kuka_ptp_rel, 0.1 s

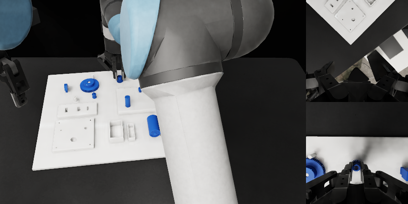R joints -166 -46 74 -119 -90 10, 687 62 37, 0 0 -100, 7 -100 0, 14. L joints -205 -117 117 -90 -89 19, 330 251 295, -1 2 -100, -68 -73 -1, 85. Camera -119 4 697, 71 -5 -70, -6 -100 1

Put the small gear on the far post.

R: PTP_REL {A1 0.40, A2 -0.11, A3 -1.18, A4 1.38, A5 0.00, A6 -0.59}
R: GRIP(0.1)
